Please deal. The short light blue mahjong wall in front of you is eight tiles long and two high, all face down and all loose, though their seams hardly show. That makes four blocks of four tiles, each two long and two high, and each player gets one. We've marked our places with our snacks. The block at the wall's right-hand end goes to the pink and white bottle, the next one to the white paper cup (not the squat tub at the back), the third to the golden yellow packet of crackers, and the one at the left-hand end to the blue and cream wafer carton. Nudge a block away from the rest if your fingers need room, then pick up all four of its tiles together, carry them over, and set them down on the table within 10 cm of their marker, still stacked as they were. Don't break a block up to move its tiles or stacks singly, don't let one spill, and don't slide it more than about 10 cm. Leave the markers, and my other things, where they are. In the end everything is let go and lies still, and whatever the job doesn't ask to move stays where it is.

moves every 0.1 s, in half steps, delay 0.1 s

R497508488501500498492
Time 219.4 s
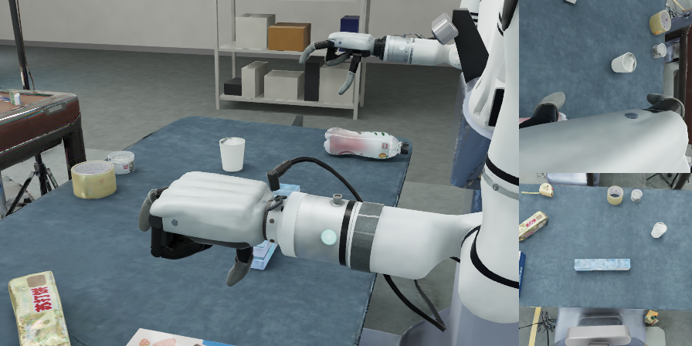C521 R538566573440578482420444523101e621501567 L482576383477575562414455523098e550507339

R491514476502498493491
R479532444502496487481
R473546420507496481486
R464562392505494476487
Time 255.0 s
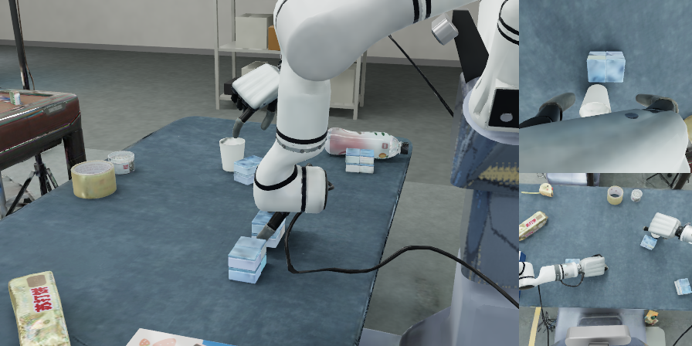C521 R496590547481597518432500427078e568495555 L505613471475597507529501596063e514517395

L499434504
L499454504
L501478502
L497490503
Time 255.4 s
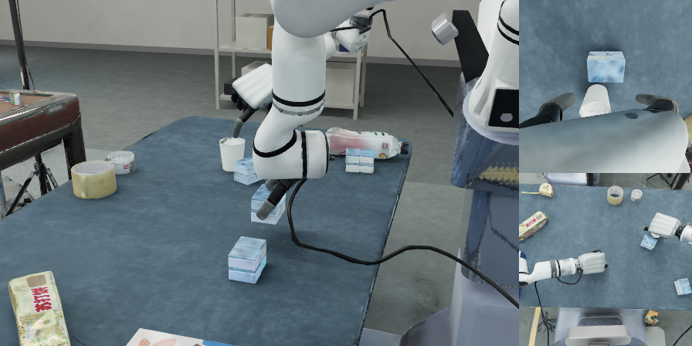C521 R496590547481597518432500427078e568495555 L505602471475597507529500596063e511507393

L499496502
L499496502
L499496502
L499496502
L499496502
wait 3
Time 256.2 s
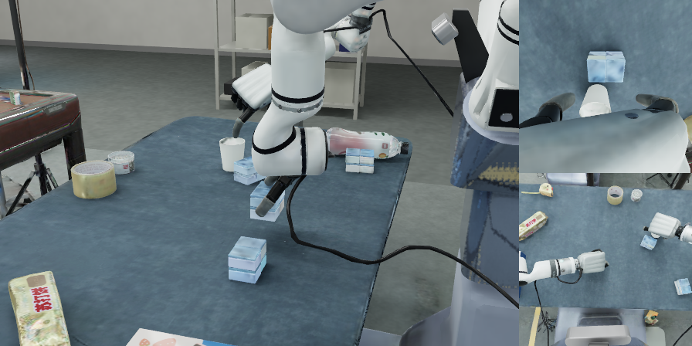C521 R496590547481597518432500427078e568495555 L504601471475597507529500596063e511506393

hold
L491500490500496500490
L480500481500492500490
L452502456500482500490
L430502437500476500490
L407504417498468501490
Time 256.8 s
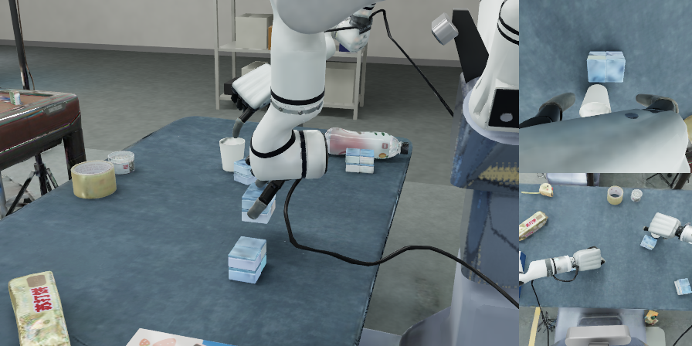C521 R496590547481597518432500427078e568495555 L499601466475597506521499598063e511506390

L398502409498466501490
L395502404498464501490
L393502404499464502490
L395502406499464502490
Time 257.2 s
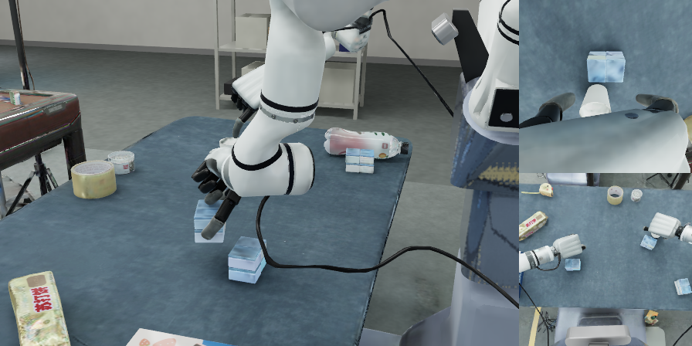C521 R496590547481597518432500427078e568495555 L479601449475597500497500600063e513505382

L395502406499466502490
L395504406498466501490
L395508404498466501490
L411526418499470502490
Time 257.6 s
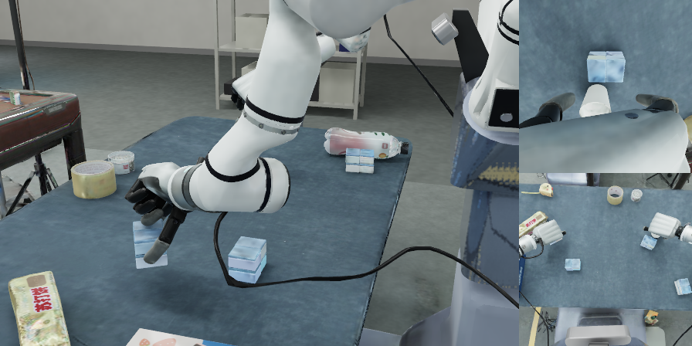C521 R496590547481597518432500427078e568495555 L458601431476597494473500596063e514508378

L427544430499474502490
L458558456498484501490
L475560472496492501490
L492548488
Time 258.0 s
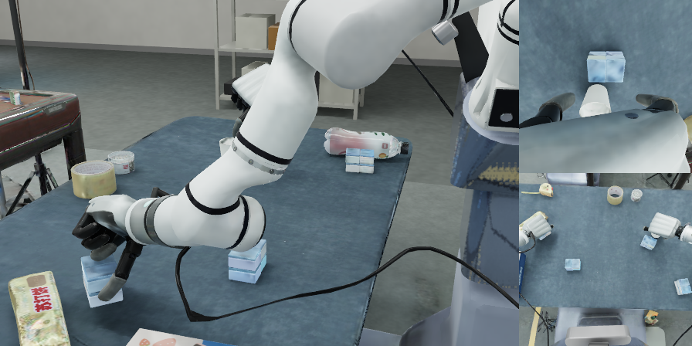C521 R496590547481597518432500427078e568495555 L445610419477597490458499591063e517518379

L496532493
L497516497
L501510496
L501504496
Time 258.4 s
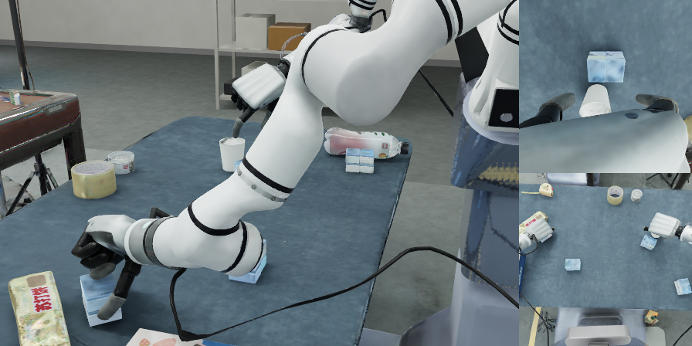C521 R496590547481597518432500427078e568495555 L444615419477597489458500591063e520526381

L501504496
L501504496
L501504496
L501504496
L501504496
L501504496
L501504496
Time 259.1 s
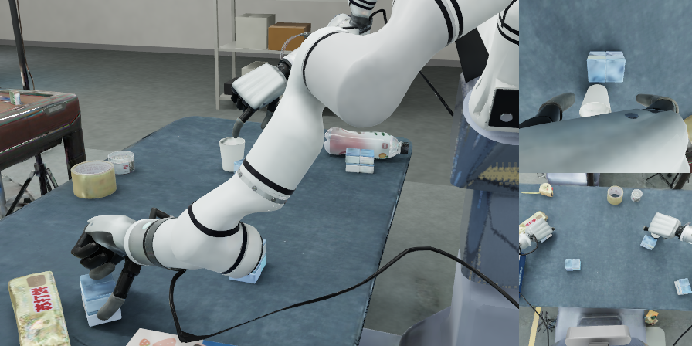C521 R496590547481597518432500427078e568495555 L444615419476597489458500591063e520527381

L501504498
L501504498
L501504498
L501502498500500500526
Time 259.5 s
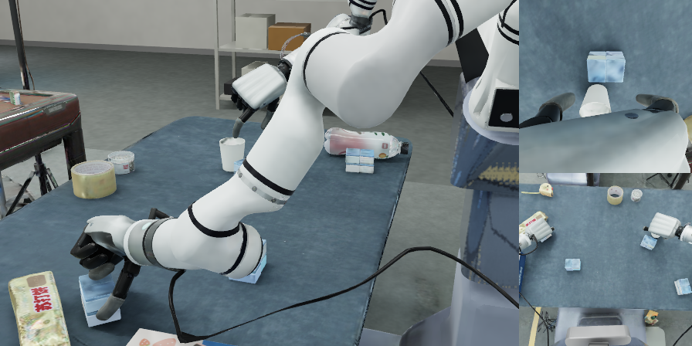C521 R496590547481597518432500427078e568495555 L444615418476597489458500591063e520527381

L502500499500500500526
L502488499499500498515
L501474502
L502446508502502501500
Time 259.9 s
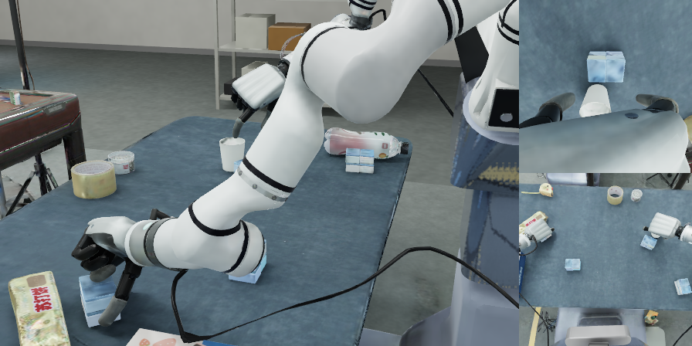C521 R496590547481597518432500427078e568495555 L445615417477597488458501591077e519524380

L506428513502504501500
L531438526504512501500
L550458537504522501500
L582482551504532499500
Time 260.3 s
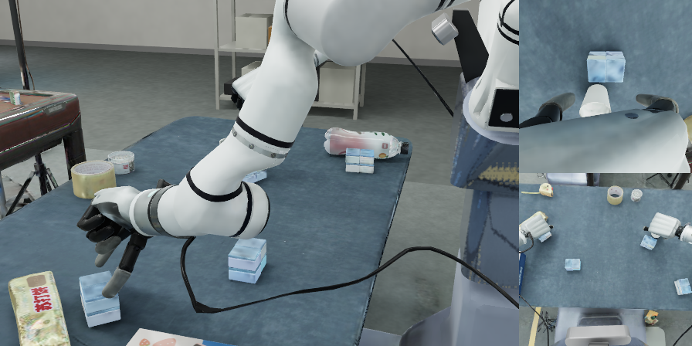C521 R496590547481597518432500427078e568495555 L449605420476596489463501593078e516512377

L594488558502540501500
L608494564502544499500
L608492564502544499500
L608490564502542499500
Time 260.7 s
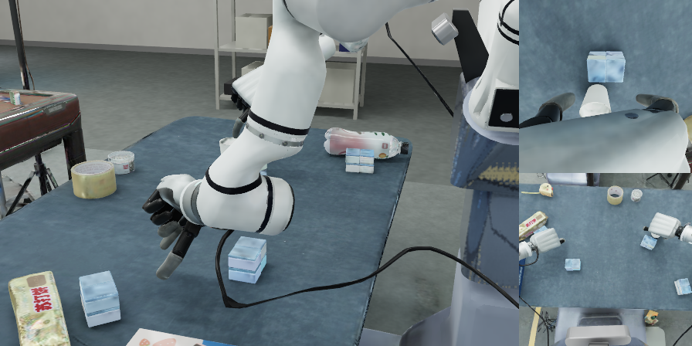C521 R496590547481597518432500427078e568495555 L469604430474597496491501600078e515508377

L610492564502542499500
L598492557504538499500
L584494551504534499500
L556494536502524499500
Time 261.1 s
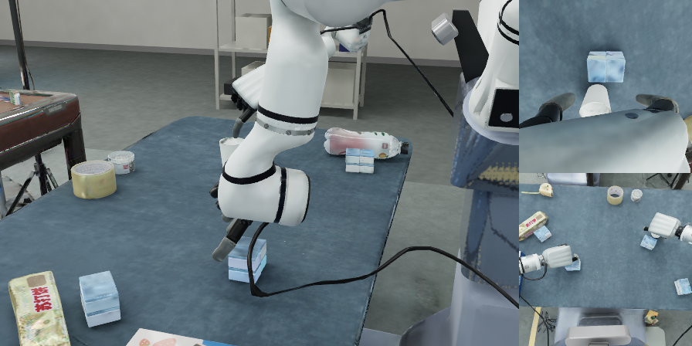C521 R496590547481597518432500427078e568495555 L490604441475597504519501598078e513506380

L537494527502514499500
L515494514502506501500
L507494508
L500494506
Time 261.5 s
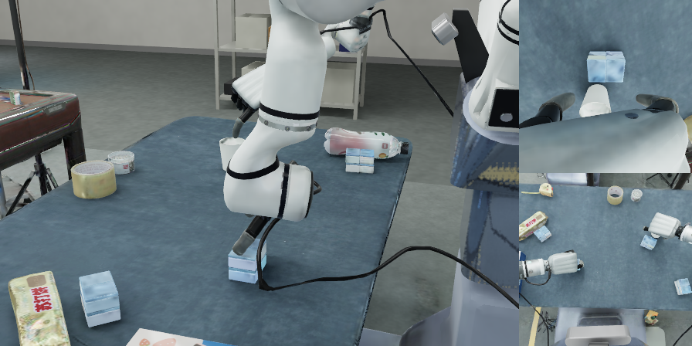C521 R496590547481597518432500427078e568495555 L497604445475597506527501596078e513506382

L500494506
L499494504
L499494504
L499494504
L499496502
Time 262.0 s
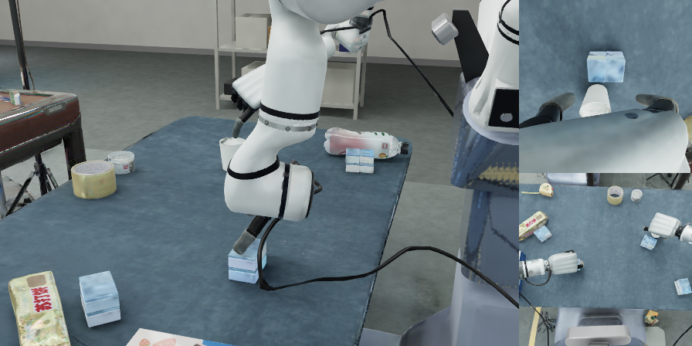C521 R496590547481597518432500427078e568495555 L497603445475597507527501596078e513506382

hold
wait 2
L498510501
L498522501
L502546499
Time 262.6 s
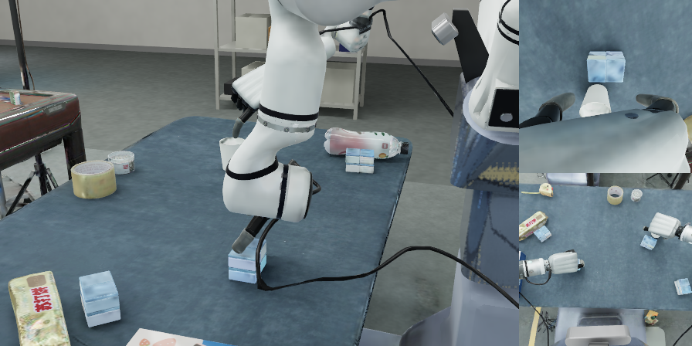C521 R496590547481597518432500427078e568495555 L496604446475596507528500596078e513508383

L502564499
L504556499
L502538499
L501520498
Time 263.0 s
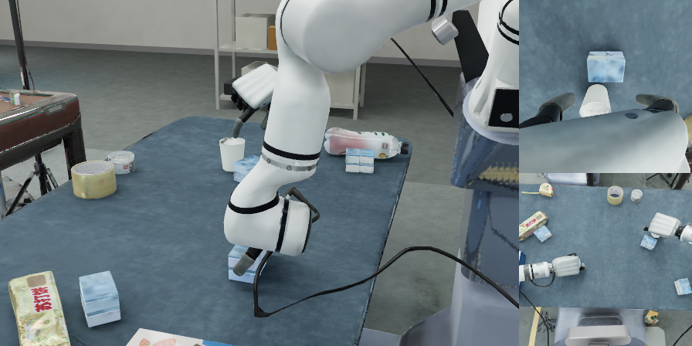C521 R496590547481597518432500427078e568495555 L496614446475597507527500596078e515517384

L503512497
L501506498499500498469
L502504499499500498469
L502502499500502500486
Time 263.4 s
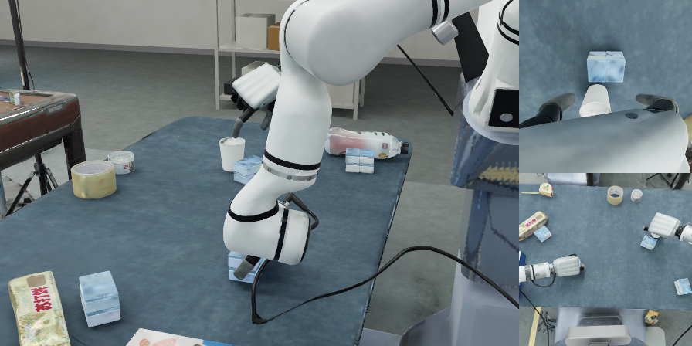C521 R496590547481597518432500427078e568495555 L496615446475597507527500596065e516519384

L502502499500502500492
L502490499500500500492
L502476499500500500492
L500446500
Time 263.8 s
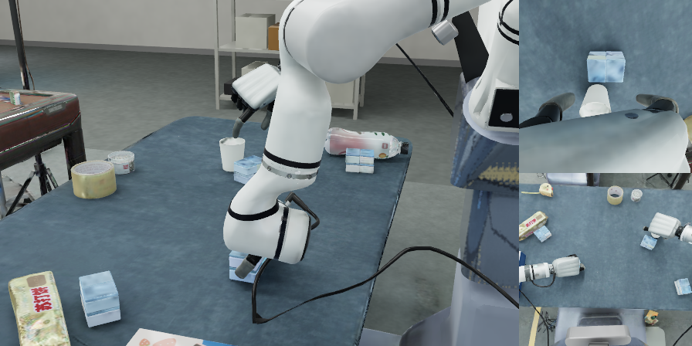C521 R496590547481597518432500427078e568495555 L497615445475597507528500596063e515517384

L496426501
L497436503
L499456502
L501480502
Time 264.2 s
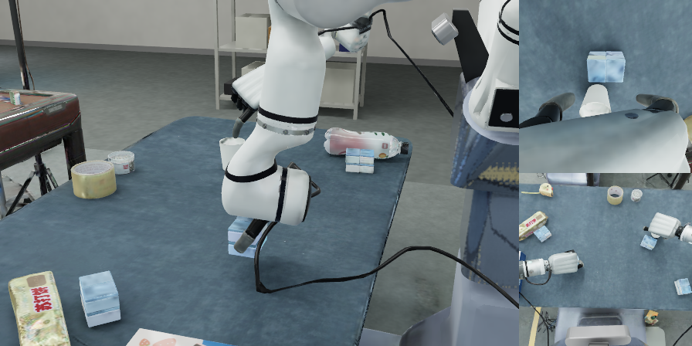C521 R496590547481597518432500427078e568495555 L497603445475597507528500596063e513507383

L499492502
L499496502
L499496502
L499496502
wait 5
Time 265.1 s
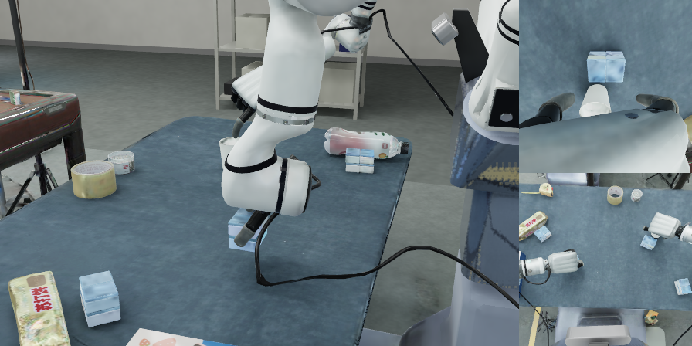C521 R496590547481597518432500427079e568495555 L497601446475597507528500596063e512504382

L500500494500494500490
L499500488500488500490
L499504469499474498490
L497502455499464498490
L502504441499452496490
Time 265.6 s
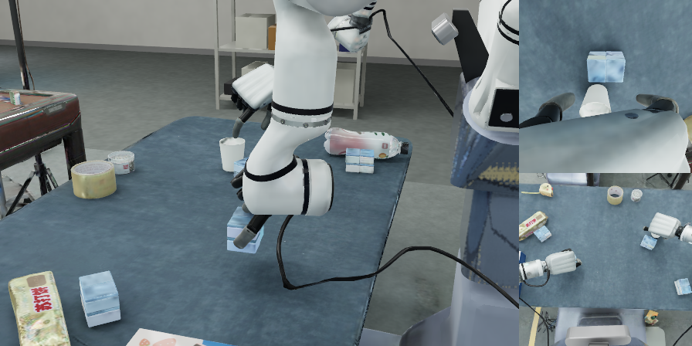C521 R496590547481597518432500427079e568495555 L496601442473596504516500599063e514504378

L500502437499446496490
L504504436500444494490
L500502437503444495490
L501502439503444497490
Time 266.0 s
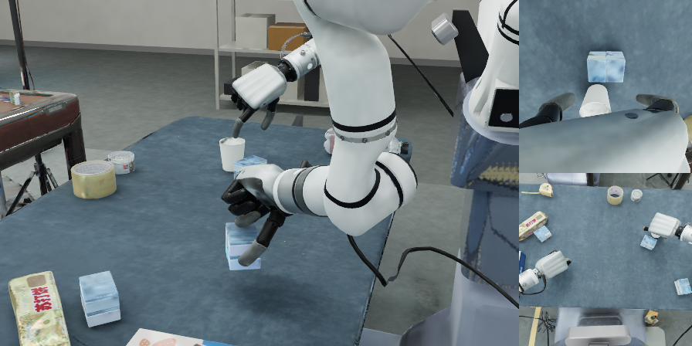C521 R496590547481597518432500427079e568495555 L495601429473596494479501598063e519507367

L504504441503444497490
L504504441503444495490
L501502439503444497490
L502500441502444499490
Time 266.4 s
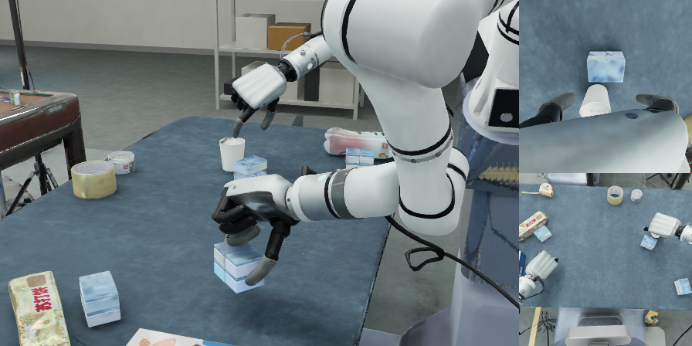C521 R496590547481597518432500427079e568495555 L494601416478596484443500582063e526515360

L502502441501444498490
L502508443503444497490
L500512442504444499490
L501530452502454499490
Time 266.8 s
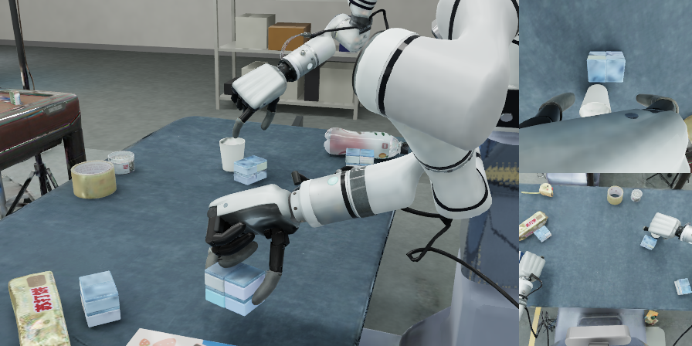C521 R496590547481597518432500427079e568495555 L493602403486596477415501553063e532526359

L498542459500464500490
L501554475500478500490
L500556487500488500490
L501544496
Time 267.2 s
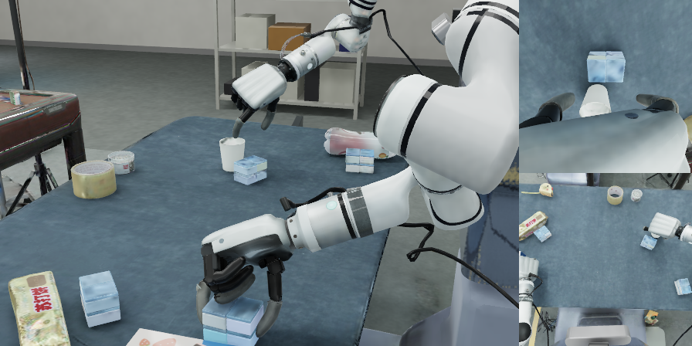C521 R496590547481597518432500427079e568495555 L493610396492597476406500533063e537535362

L500528500
L500514500
L502510501
L502506501
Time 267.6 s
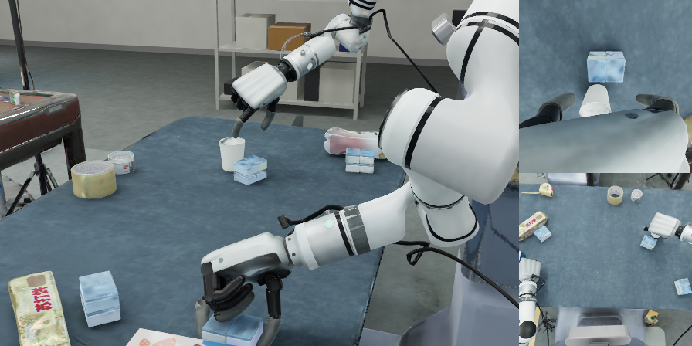C521 R496590547481597518432500427079e568495555 L493615396492597475405500532063e539538364

L502504501
L502504501
L502504501
L502504501
L504504501
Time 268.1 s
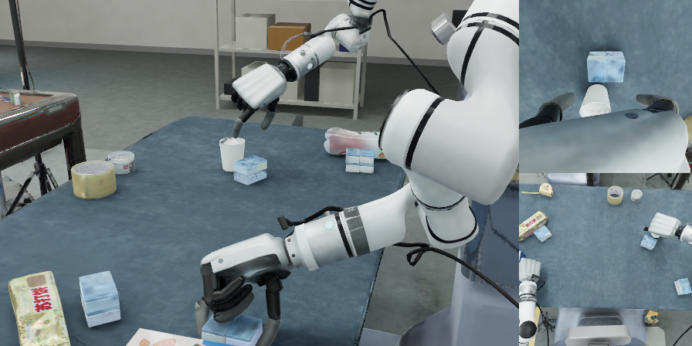C521 R496590547481597518432500427079e568495555 L493615396492597475405500532063e539538364

L504502501
L502502501
L502502501
L502502501
L502502501
L502502501
L502502501500500500526
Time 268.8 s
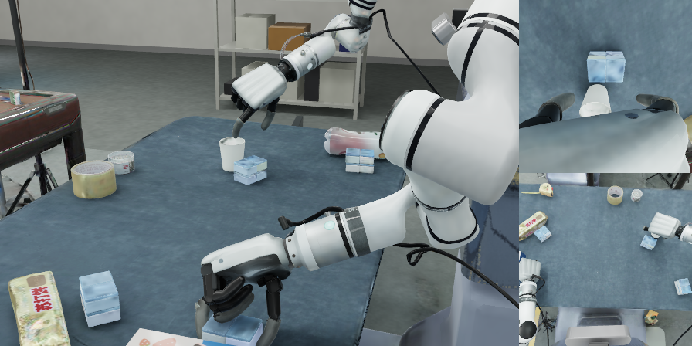C521 R496590547481597518432500427079e568495555 L493615396492597475405500532063e539538364

L502500501500500500526
L502486499500500500514
L500472500
L493438498
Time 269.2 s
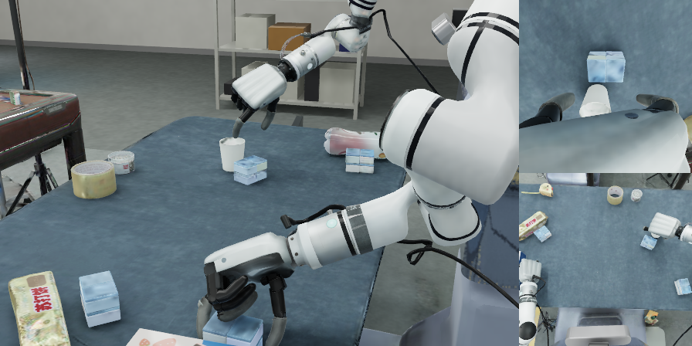C521 R496590547481597518432500427079e568495555 L494615396493597475405502532078e539537363

L491412498
L489402499
L491402498
L491424498
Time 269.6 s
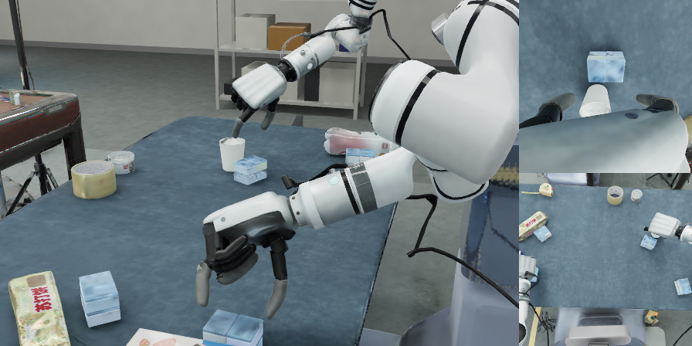C521 R496590547481597518432500427079e568495555 L494599396493596475405502532078e535531360

L491450498
L493474498
L493486498
L493492498
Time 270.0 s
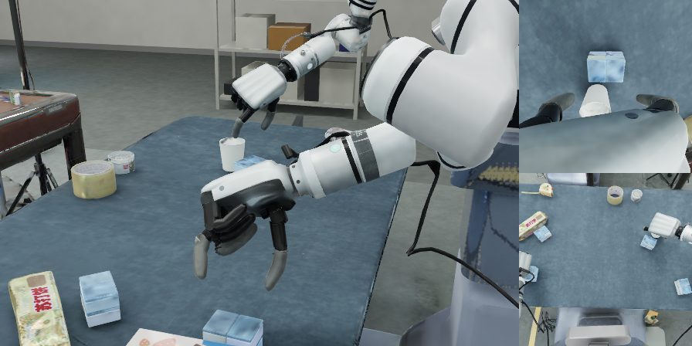C521 R496590547481597518432500427079e568495555 L494592396493597475405502532078e533527359

L493492496
L493492496
L493492498
L496494499
L496496499
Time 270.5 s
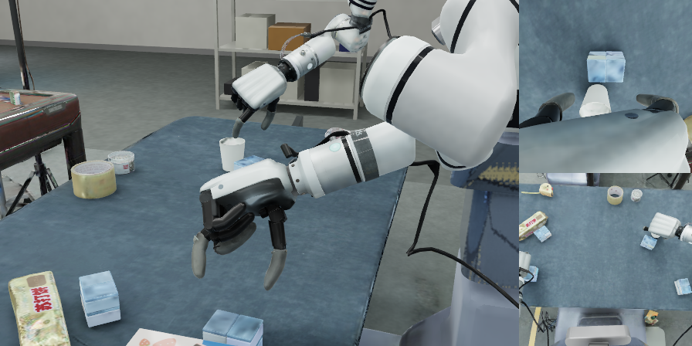C521 R496590547481597518432500427079e568495555 L493591396492597475405501532078e533527359

hold
hold
hold
hold
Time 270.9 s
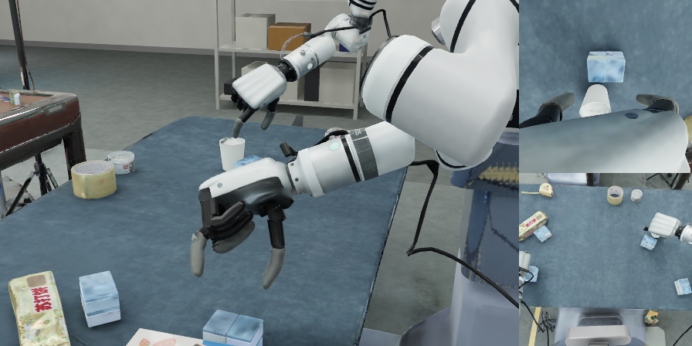C521 R496590547481597518432500427079e568495555 L493591396492597475405500532078e533527358

hold
hold
hold
hold
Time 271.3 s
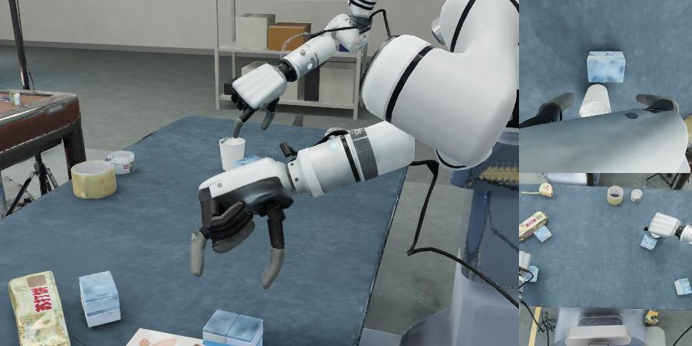C521 R496590547481597518432500427079e568495555 L493591396492597475405500532078e533527358

hold
hold
hold
hold
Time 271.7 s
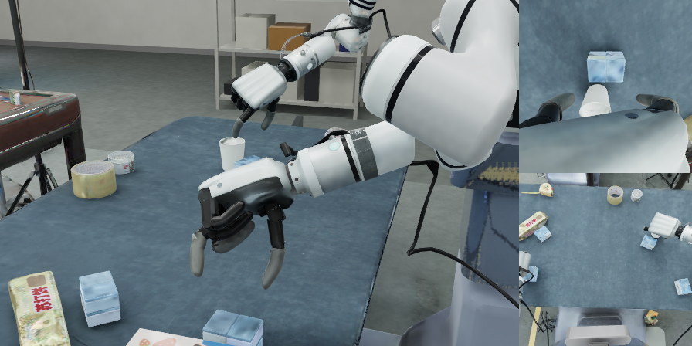C521 R496590547481597518432500427079e568495555 L493591396492597475405500532078e533526358

done
